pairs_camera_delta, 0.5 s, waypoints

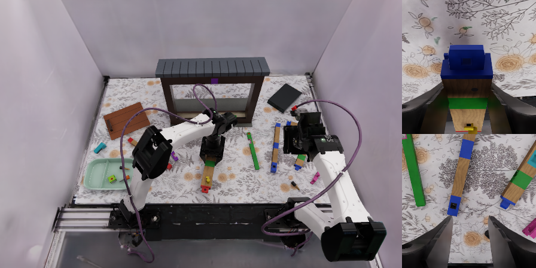R 341 51 884, 2 -6 100, 100 -1 -2, 39. L 40 112 963, 1 53 85, 98 15 -10, 40. Camera 949, -2 -51 -86

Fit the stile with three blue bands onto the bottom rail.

R: position x=+0 y=+0 z=+0 rotation rx=+0.0 ry=+0.0 rz=-0.1 grip=+1 | L: position x=+17 y=+53 z=-39 rotation rx=+1.5 ry=+26.5 rz=+42.3 grip=-40
